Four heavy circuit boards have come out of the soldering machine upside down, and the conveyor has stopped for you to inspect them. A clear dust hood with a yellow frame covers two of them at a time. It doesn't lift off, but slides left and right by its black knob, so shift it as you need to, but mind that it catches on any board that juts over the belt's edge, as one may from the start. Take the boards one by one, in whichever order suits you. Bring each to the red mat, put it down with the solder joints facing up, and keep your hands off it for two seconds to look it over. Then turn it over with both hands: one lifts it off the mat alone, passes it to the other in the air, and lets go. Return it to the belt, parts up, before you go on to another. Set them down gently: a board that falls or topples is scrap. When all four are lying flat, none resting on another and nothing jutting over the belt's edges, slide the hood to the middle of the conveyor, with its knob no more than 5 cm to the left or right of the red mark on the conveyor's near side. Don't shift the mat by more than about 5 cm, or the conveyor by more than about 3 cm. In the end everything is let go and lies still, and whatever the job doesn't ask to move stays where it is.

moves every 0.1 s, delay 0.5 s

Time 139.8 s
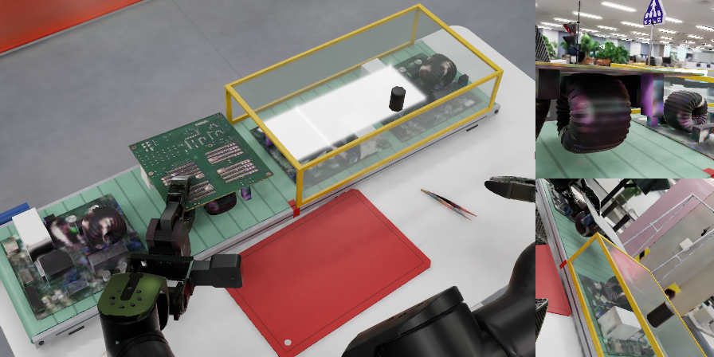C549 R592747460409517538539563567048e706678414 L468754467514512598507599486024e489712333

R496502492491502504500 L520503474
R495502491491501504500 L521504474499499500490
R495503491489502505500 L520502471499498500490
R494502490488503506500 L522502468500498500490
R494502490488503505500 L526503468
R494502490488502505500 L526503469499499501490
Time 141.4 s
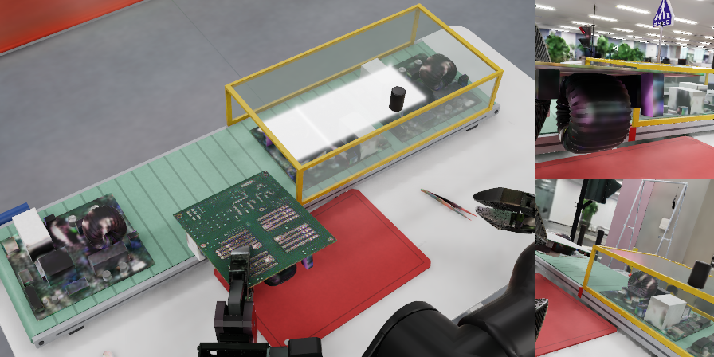C549 R585750450410517539526595520048e707683409 L494756429506512599508599487024e499709289

R497500495495501503500 L532505494500491499490
R498500497496501502500 L534506501500486501490
R498501498497501501500 L534504501500491498490
R499500498 L534504502500490498490
L531504504500484501490
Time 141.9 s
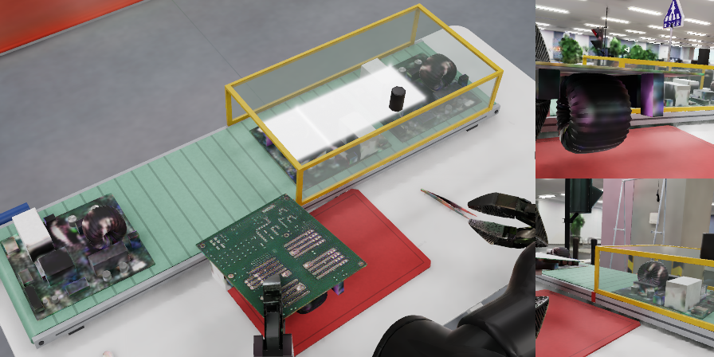C549 R582751446410517540518598498045e706686407 L505758418500512599509599488024e509707278

L534504504500490498490
L532509504500493498490
L525511504500489501490
L526513506500493500490
L521514507500498500490
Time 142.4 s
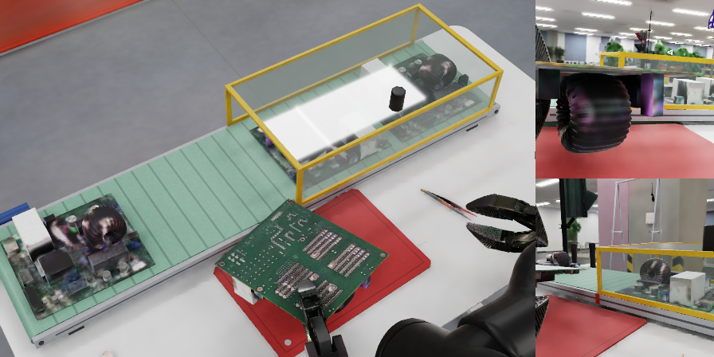C549 R581751445410517540516599494045e706687406 L517760418476512596510599490024e530715277

L509513504e495508511
L508510504e488507509
L509504504500502502490
L509501502
L507501500500502501520
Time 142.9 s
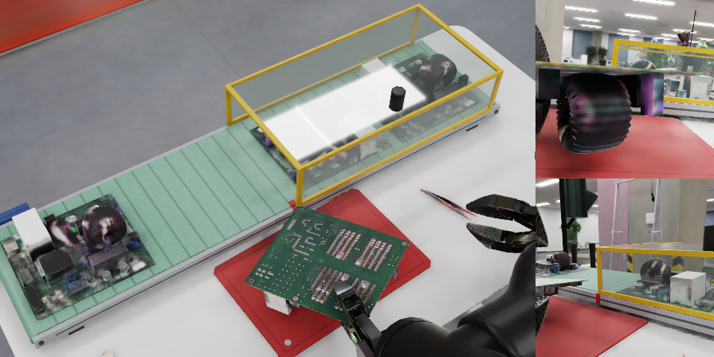C549 R581751445410517540516599493045e706687406 L529767420461513591515599492024e551721284

L507500500500502501520e495501500
L507501500500501501517e495501500
L508505497498501500507
L509507496497502500500
L508508496497502500500
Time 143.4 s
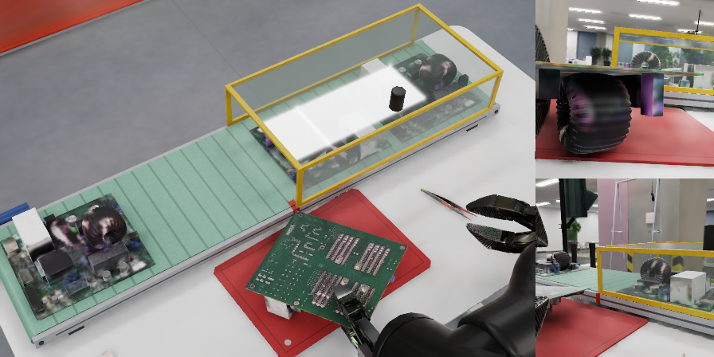C549 R581751445410517540516599493045e706687406 L529771421460512591514599493024e549724288

L506506497
L504504498
R497501496 L501503492499502500500
R494502492 L499501486500504500500
R489503484 L497498476501508499500
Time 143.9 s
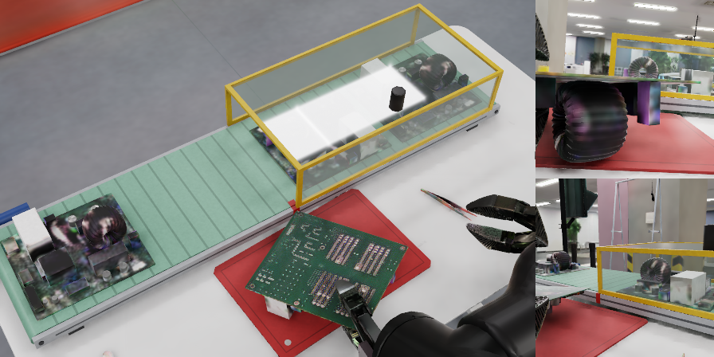C549 R581751445410517540516599493045e706687406 L529769422460511591513599494043e547724288

R485504479500501501500 L496496468501510499500
R487504482e496520479 L496497473501508500500
R485504480 L497496475501508499500
R483507476500501501500 L496493472501510497500
R483508473 L495494470501510498500
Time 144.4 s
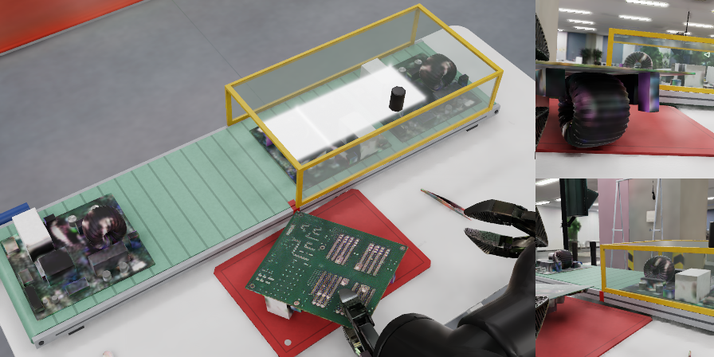C549 R580752442410517540516598493045e706689404 L531771418465512593513599493043e543722284

R482508474500501501500 L495490478500508495500
R481508473500502500500 L495488484499507492500
R482509473 L495484489500507492500
R481509474500501501500 L495483492498506490509
R480511475 L494480495498505488509
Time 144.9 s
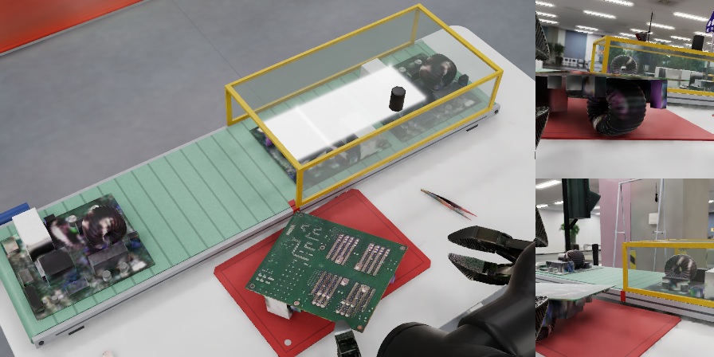C549 R571755430410516541514599493045e703700393 L529769403482511598515599492043e527710273

R482512476 L495480497499505489506
R483512481 L495481497498505489506
R485512486500501500500e484512482 L495481497498505489505
R487510489e486510484 L496482498498505490500
R493507493 L498489499499503494500
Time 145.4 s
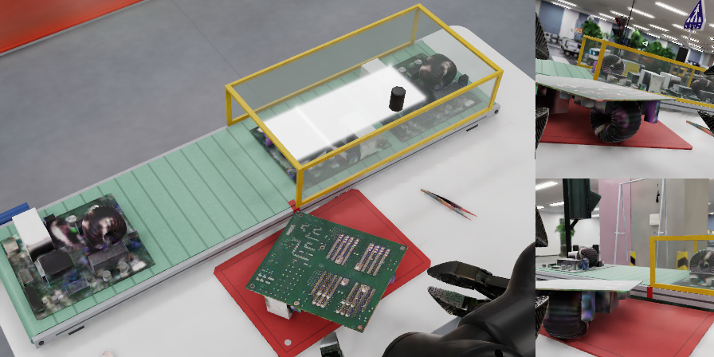C549 R562758416411515543513599493045e696710380 L526763395496515599530594487047e510696269

R495505496 L499489499500503495500
R496505498 L498490498499503493500
R496504498 L497490499499503495500
R496503499 L498491498499502495500
R496502499 L499491499499502495500
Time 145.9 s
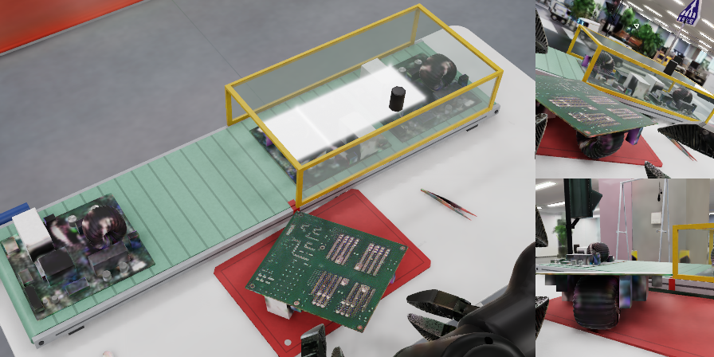C549 R554763408411515544513599493045e688716372 L524755394507519598547586480055e496683271

R498502499 L499494500
L499495499500501497505
L500494499499502496505
L498496499499502498500
L498498500
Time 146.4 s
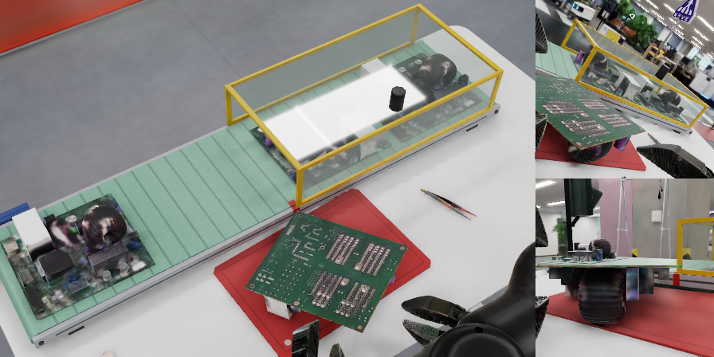C549 R552765407412515544513599492045e686718371 L522750393513520597555580476055e490676274

hold
hold
hold
hold
hold
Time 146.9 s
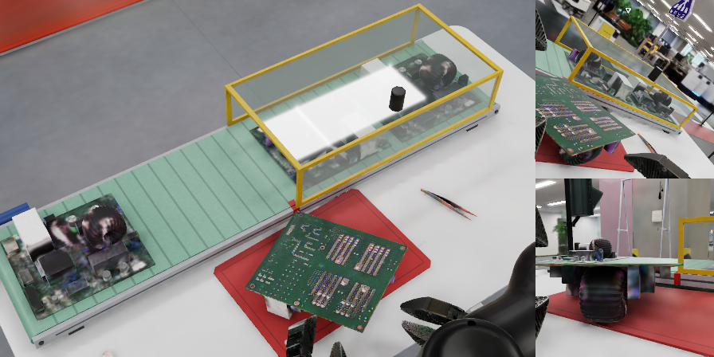C549 R552766407411515544513599493044e686718371 L522747392517520597558577474060e489673274

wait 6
R495501502 L500499505500500498500
R490502505500499500500 L501497510499501495500
R482504509500498500500 L503494520499504492508
R475506513 L503492528498505490508
R471506516 L503490532498505489512
R470505516 L504490533499506488509
R470505515 L503491533498506488511
R470505515 L500487536499504488508
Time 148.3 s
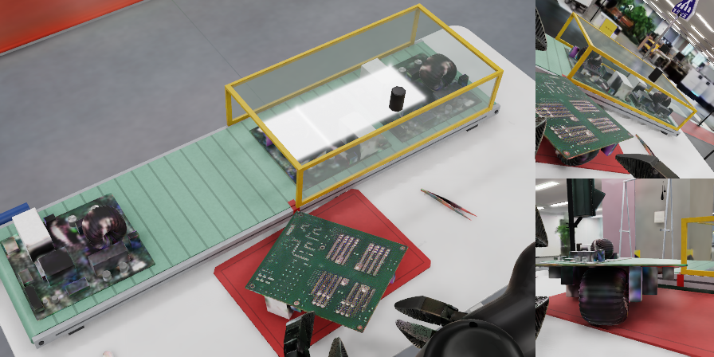C549 R549766408411515543513599493044e683720371 L522747395519520596562573472061e487674277

R475505513 L501485536500504488511
R478504512 L500487536500504488508
R485504508 L500488534499504488511
R491502505 L500489534499504489508
R496503502 L500491525499503492507
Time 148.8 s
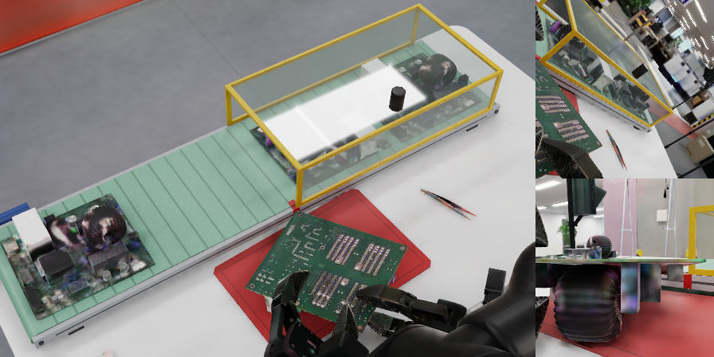C549 R534769415411515542513599493044e671727374 L524744411533521592574555461076e483681286

R499502501 L499494518500501495500
R500501500499499499460 L500497508
R500501500499499500460 L500499503
R501499501500500500466
R501499501500500500477
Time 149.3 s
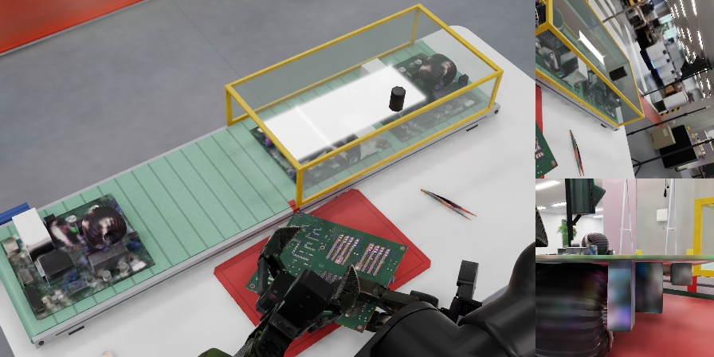C549 R526770419411514542513599494044e663730376 L526739427544515588580537453090e488698290

R500499501500500500477
R500499501500500500477
R501496500
R501492500
R505485502501501501490
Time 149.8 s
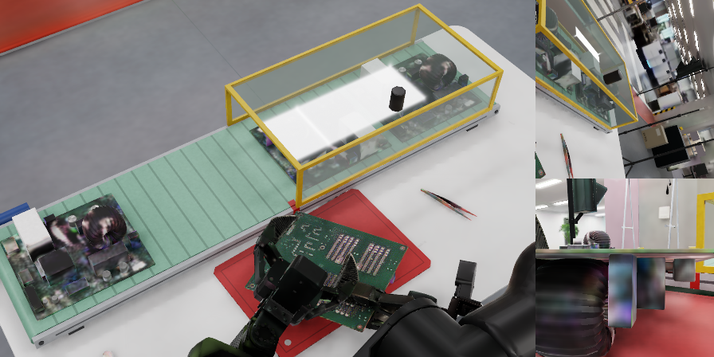C549 R525771419410515541513599493024e663730377 L525738430545514588581534453093e489701293

R509478504
R518476511502503504490
R524476517503505505490
R523483516503504504490
R522484515503503505490
R526483516503504506490
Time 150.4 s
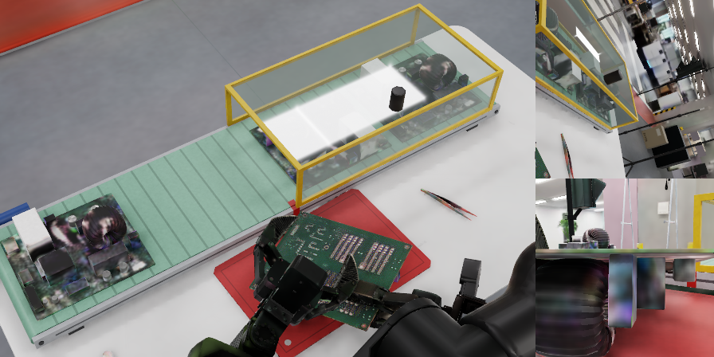C549 R528770419411518542516598492024e666729377 L525738430545514588581534453093e489701293

R529483519503505505490
R529484519503505504490
R529483519504505505490
R529483519504505505490
R516486512503503504490
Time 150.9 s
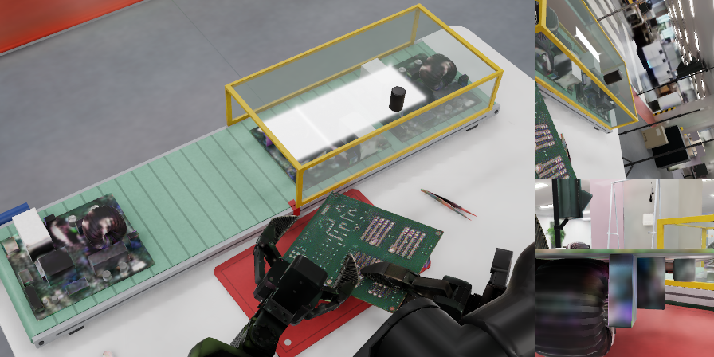C549 R540765426413513547511599493024e675725377 L525738430545514588581534453093e489701293

R513487510503502504490
R515485510503502504490
R517487513503503503490
R513486511503503503490
R510487508503502503490
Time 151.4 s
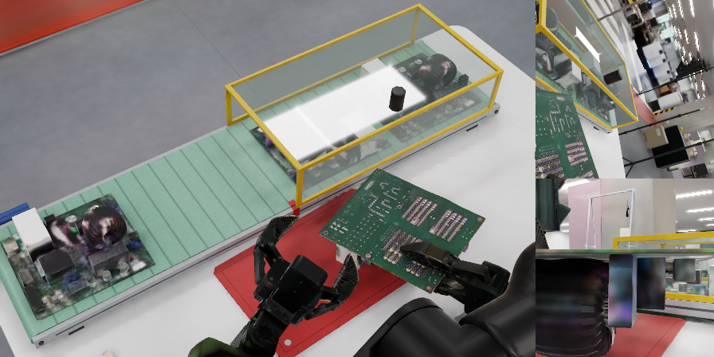C549 R556761434417508555506600496024e684720377 L525738430545514588581534453093e489701293

R507488507502501503490
R505488507502501503490
R504488506503501503490e502498496
R504488505503501503490e501498495
R505488506503501503490
